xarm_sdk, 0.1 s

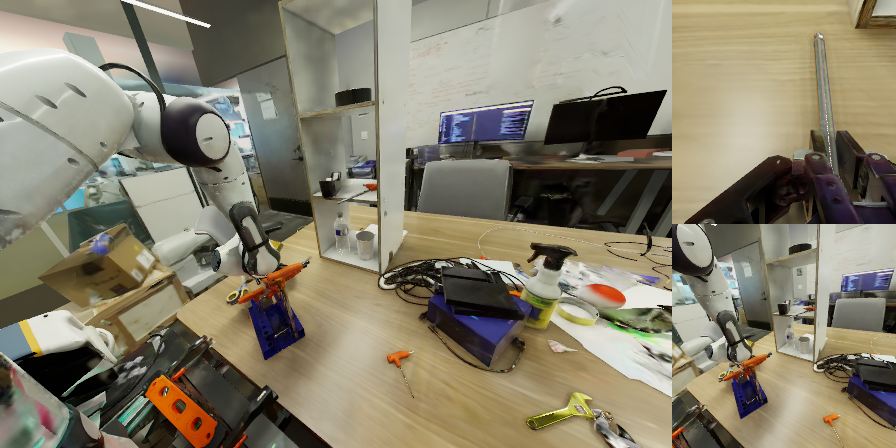R 615 258 17, 78 0 -62, 1 -100 0, 11. Camera 146 -367 552, 72 55 -42, 56 -82 -10
arm.set_servo_cartesian([614.5, 257.7, 16.9, -179.9, -51.6, 0.2])
arm.set_gripper_position(110)

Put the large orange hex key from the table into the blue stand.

arm.set_servo_cartesian([607.3, 260.0, 33.1, -181.5, -51.7, 2.4])
arm.set_gripper_position(0)
